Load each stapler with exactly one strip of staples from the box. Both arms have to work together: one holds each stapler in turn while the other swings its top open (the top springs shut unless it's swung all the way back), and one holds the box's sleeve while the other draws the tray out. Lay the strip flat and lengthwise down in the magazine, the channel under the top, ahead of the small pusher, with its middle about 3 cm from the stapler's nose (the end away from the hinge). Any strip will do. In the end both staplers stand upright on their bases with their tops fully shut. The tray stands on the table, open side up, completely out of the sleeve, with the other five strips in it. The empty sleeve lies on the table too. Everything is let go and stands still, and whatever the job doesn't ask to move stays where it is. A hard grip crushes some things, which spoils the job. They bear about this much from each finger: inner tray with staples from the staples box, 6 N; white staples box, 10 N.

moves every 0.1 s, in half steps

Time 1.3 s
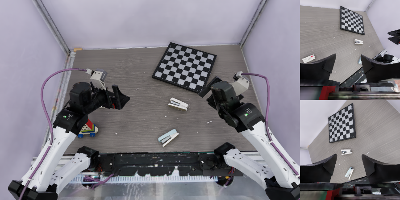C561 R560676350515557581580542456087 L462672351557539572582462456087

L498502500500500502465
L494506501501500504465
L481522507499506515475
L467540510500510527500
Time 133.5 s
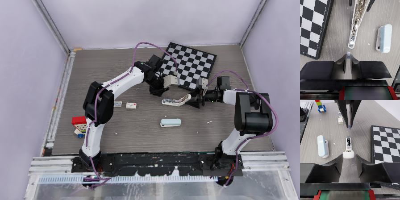C561 R539717367405525521522501597043 L510717375554584498493502400011

L571516472493544487500
L547520472491530490500
L529518476492520492500
L516506480492514492500
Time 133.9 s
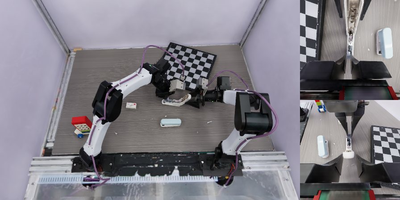C561 R539717367405525521522501597043 L516722373555583490482500402011

L511496485494510491500
L509494485494510491500
L509494485494508493500
L506494484494508493500
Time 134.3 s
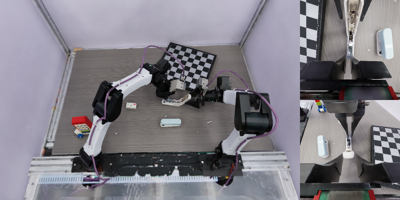C561 R539717367405525521522501597043 L517722373555583490481501402011

L506496484494508493500
L506496484494508493500
L504496484495508495500
L503494489495506497500
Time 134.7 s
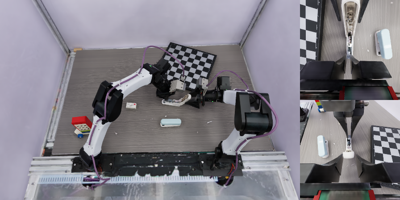C561 R539717367405525521522501597043 L518722372557581488479500402011

L500496492
L499498494
L497498497
hold
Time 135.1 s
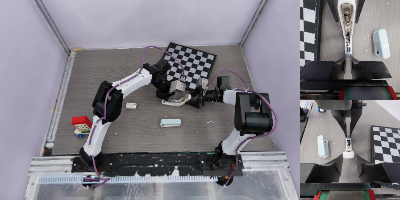C561 R539717367405525521522501597043 L518722371557581485477499403011

hold
L501496504
L501496504
L503498505
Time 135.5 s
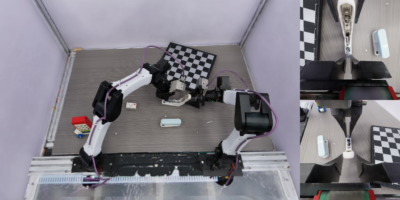C561 R539717367405525521522501597043 L518722371557581485477498403011

L501500504
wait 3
L500504502500496500500
L500506502500492500500
L500506502500490500500
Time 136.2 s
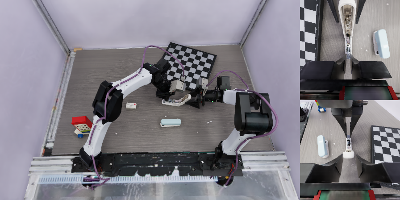C561 R539717367405525521522501597043 L518722371557581485477499403011

L500510500500486500500
L498508499500488500500
L498502499502490500500
L499490504504494499500
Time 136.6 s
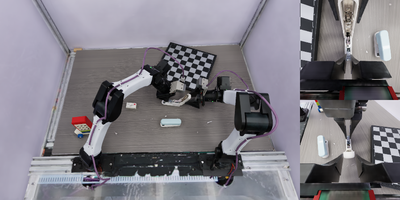C561 R539717367405525521522501597043 L518724370557581486481497402011

L499490502504494499500
L499490502504496499500
L499490502504496499500
L499490502
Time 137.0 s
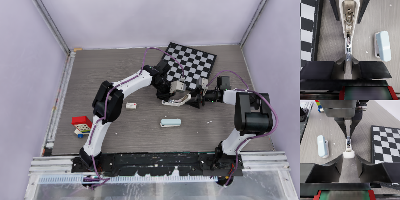C561 R539717367405525521522501597043 L518724370558580487482497402011

L499490502
L499490502
L499490502
L499490502
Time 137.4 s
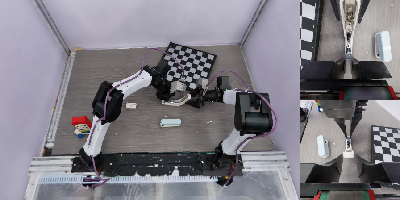C561 R539717367405525521522501597043 L518724371558581488483498402011

L498490500
L500492500
L500496500
hold
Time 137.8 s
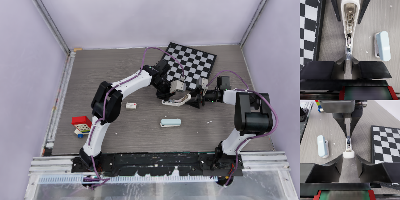C561 R539717367405525521522501597043 L518723371558581489483499401011

hold
hold
hold
L500504498
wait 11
L502504500
L502506500
L500508500
L500508500
L502506501
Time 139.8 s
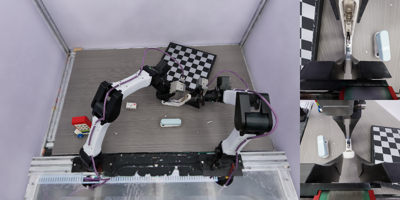C561 R539717367405525521522501597043 L518724370558581489483498402011

L504502501
L504502501
L503502503
hold
hold
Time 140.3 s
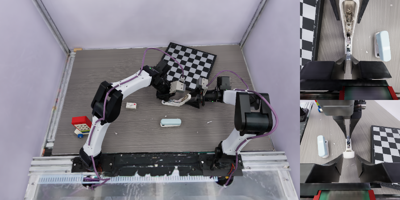C561 R539717367405525521522501597043 L518724370558581489483499402011

hold
hold
hold
L500502500500500502540
L500502500500500502540
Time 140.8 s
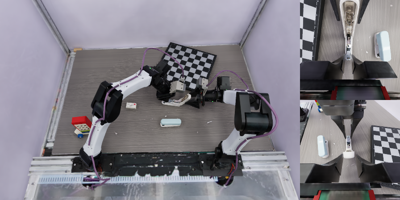C561 R539717367405525521522501597043 L518724371558581489483499402034

L500502500500500502532
hold
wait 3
L503488505502500500500
L507474511
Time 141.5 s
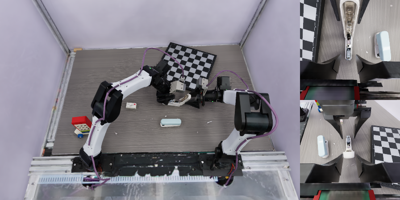C561 R539717367405525521522501597043 L518723371558580489483499402051

L504454507500502490500
L498440499496502483500
L479448491489504464500
L465442490487506446500
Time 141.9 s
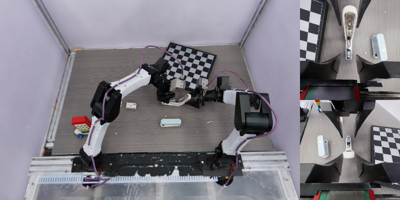C561 R539717367405525521522501597043 L519720371562577487482498402051

L458440504491504430500
L469430524501504419500
L483440531510506415500
L490452527512506415500
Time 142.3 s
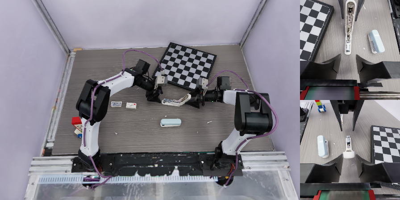C561 R539717367405525521522501597043 L509719372583553484485495401051

L496484516508504426500
L500506508505502435500
L506518501504504458500
L507536496502504477500
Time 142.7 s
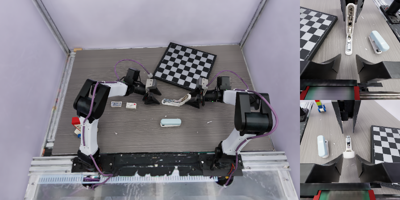C561 R539717367405525521522501597043 L507724373594531485485498401051

L505530497501502489500
L503516495501502494500
L501502496501502494500
L501498496
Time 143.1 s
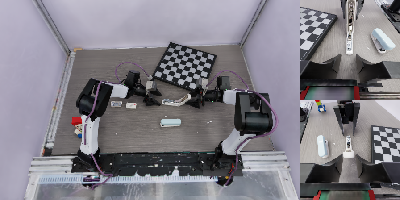C561 R539717367405525521522501597043 L508727373595529486485500401051

L499500494
L498504492
L496504491495502497500
L496506491
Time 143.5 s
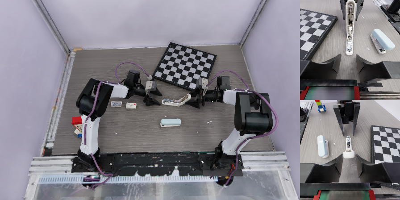C561 R539717367405525521522501597043 L508727373595527485484500401051

L498504492
hold
hold
hold
